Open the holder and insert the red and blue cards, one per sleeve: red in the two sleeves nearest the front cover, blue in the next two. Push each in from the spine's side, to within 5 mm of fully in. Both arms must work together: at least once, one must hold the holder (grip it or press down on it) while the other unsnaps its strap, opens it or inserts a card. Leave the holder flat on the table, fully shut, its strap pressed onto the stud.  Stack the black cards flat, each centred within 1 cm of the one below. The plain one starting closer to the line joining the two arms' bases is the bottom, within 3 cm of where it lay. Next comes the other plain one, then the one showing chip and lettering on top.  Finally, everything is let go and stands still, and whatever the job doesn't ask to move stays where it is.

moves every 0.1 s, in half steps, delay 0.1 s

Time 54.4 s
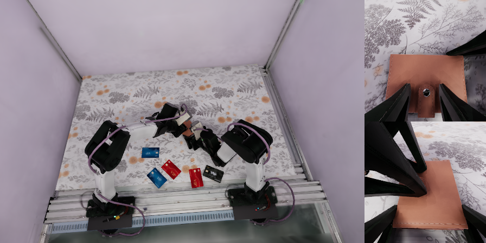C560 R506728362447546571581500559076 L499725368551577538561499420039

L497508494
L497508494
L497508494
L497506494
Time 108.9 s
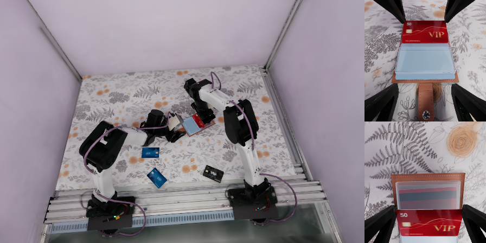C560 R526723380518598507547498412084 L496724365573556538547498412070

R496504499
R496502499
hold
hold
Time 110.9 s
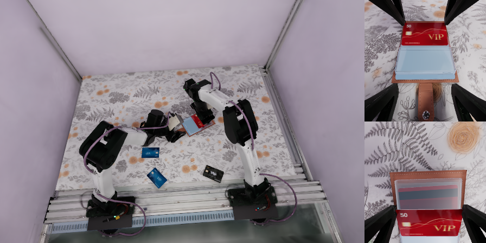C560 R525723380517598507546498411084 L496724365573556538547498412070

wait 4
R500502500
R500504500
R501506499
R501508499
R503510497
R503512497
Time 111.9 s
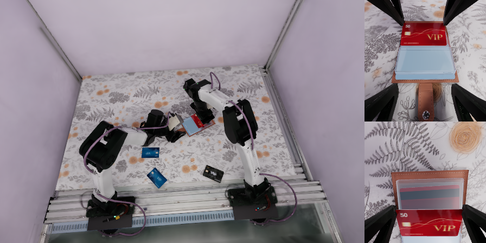C560 R525724380517598507546499411084 L496724365573556538547498412070

R503512494
R504514493
R504512493
R505512491
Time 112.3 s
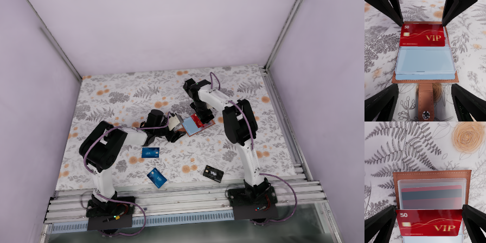C560 R524724381517598508546500411084 L496724365574556538547498412070

R505512491
R505510491
R507510490
R505510491
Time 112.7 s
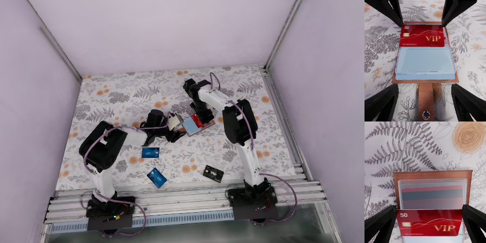C560 R524724381517598508546499411084 L496724365574556538547498412070

R504506493
R504504496
R504504496
R503504494
R504504496
R504504496
R503502497
R503502497
R503502497
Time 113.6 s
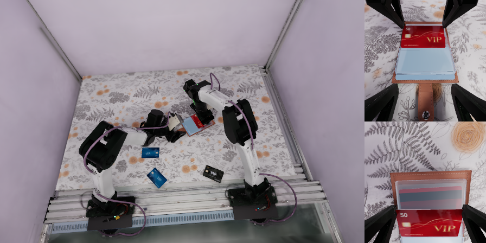C560 R525725380517598508546499411084 L496724365574556538547498412070

R503502497
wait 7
L507506504
L515512508
L519516512
L525522517
R498500493501500496490 L524528519
R494498489504500493490 L519534517
R487500485503500494490 L511530515
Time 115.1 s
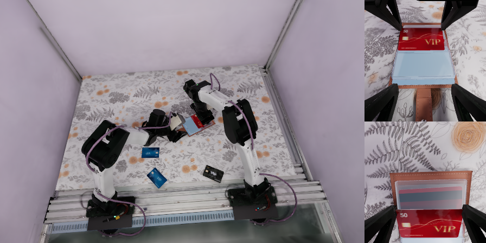C560 R525725380517598508546499411084 L499725366574556537546498411070

R481500483 L509524517
R474498481497498503490 L508516518503494500500
R468500479495500509490 L508514518503494500500
R462502476492500512490 L506514517
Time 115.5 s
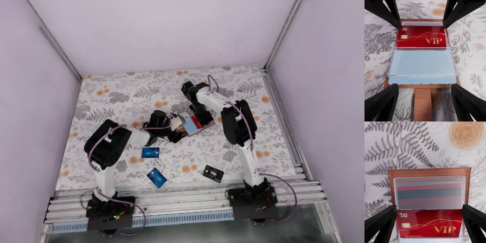C560 R524725379519598509546500411084 L499727366574556537546497411070

R458502475489500515490 L505516515
R453504471490498517490 L505516515
R455502475491500516490 L505514513
R462500479494500513490 L503508508
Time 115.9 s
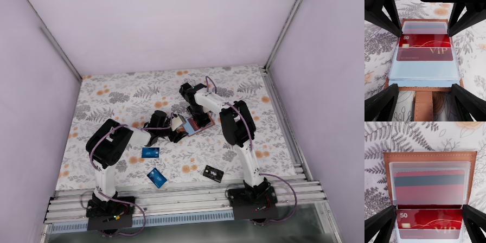C560 R519726376514599506546499411084 L500728367574555538547498412070

R462498482496500510490 L500508503
R467496486496500507490 L499508499
R474496490497500506490 L497508497
R480496495496500510490 L497508497
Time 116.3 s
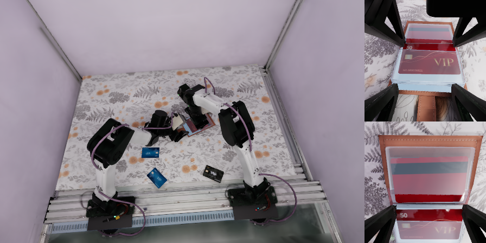C560 R516727374512599505546499411084 L500728368574555540549498413070

R484498499494500513490 L497508497
R487496499487500526490 L496498496
R489496501482500535490 L496490496
R487494499481498536490 L496488496
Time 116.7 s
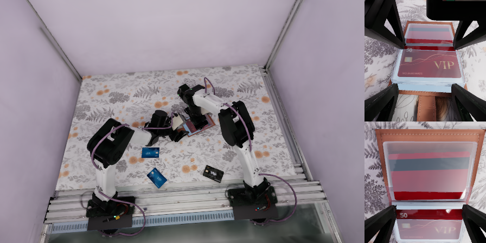C560 R516727374509600503545498411084 L500728368574555540549498413070

R486492498481496539490 L494482495
R486492498482496538490 L493476493
R486492498482496538490 L491472492
R486492498486496533490 L491470492
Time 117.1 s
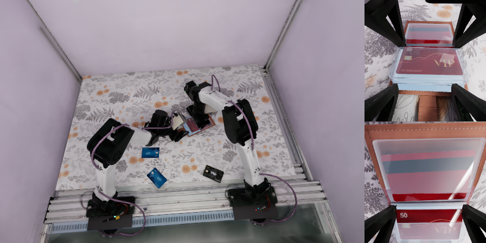C560 R516727374494600494545497411084 L500728368573555540549498413070

R487490499483496539490 L491470492
R489490501481496545490 L491470495
R490490502474496552490 L493468496
R490488502473494557490 L493468496
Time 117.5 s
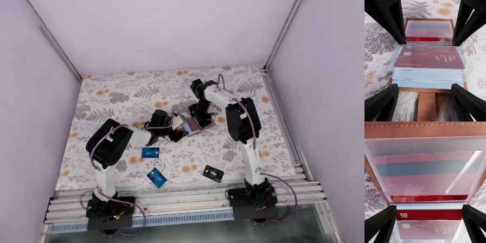C560 R516728374479597486545497411084 L499728367572557539549497413070

R489488501481494542490 L496468496
R489486501489494527490 L496468496
R489484501497494516490 L497470497506502497500
R489484503499496510490 L499478499506502497500
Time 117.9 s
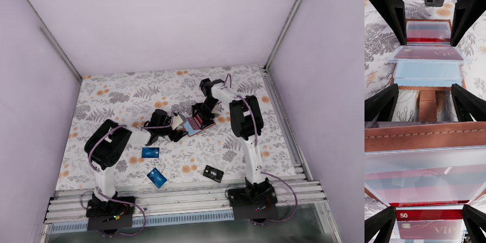C560 R517728374462590477545496411084 L499726367572557539549497413070

R489484503499496510490 L498494496
R489484503498498509490 L498506493
R492484503499498507490 L498508493
R493486505500498506490 L500504497
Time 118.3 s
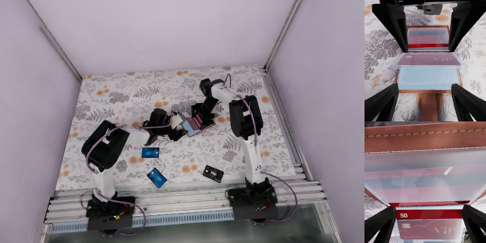C560 R516728374461589476546496411084 L499724367573556540549499413070

R496486507
R498490509 L504498501
R499494507 L504498501
R500498506
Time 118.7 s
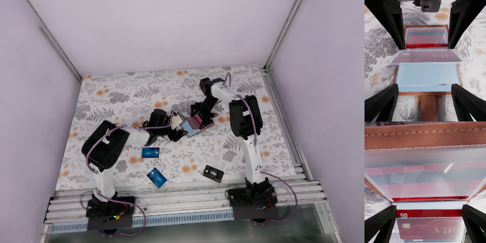C560 R515727374459588475547496412084 L499724366573556539548498413070

R502500504
R502500504
R499500504
hold
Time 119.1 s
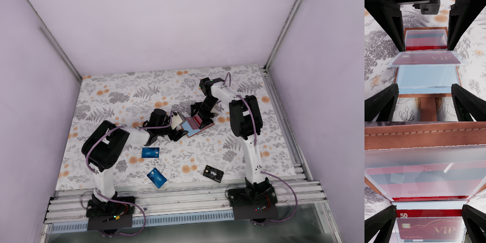C560 R515726374459588475547496412084 L499723367573555539548499412070

L500504500
R502500504 L500504500
R502500504 L500504500
L500504500
L513504504
L523504507
L530504511499498501500
L531502517
L523498516
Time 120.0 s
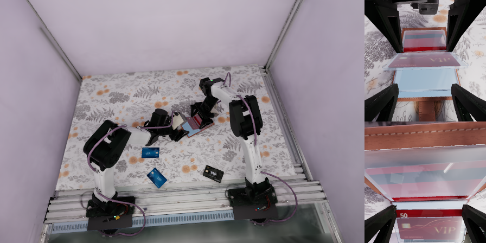C560 R515727374459588475547497412084 L501724367574555539547499412070

L509500514499492501500
L498502511497492503500
L502504513497492503500
L508502515497492503500
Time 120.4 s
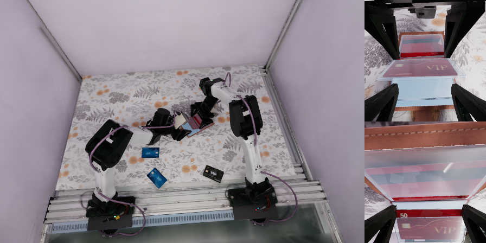C560 R515727374459588475547497412084 L503724367574555539547499412070

L512502519497494503500
L514502518497494503500
L508504515497494503500
L506504511497494503500
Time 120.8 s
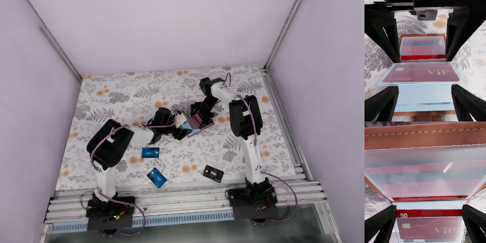C560 R515727374459588475547497412084 L505723368574554539547499412070

L505502510499494504500
L505502510499494504500
L503502511499494504500
L502500510
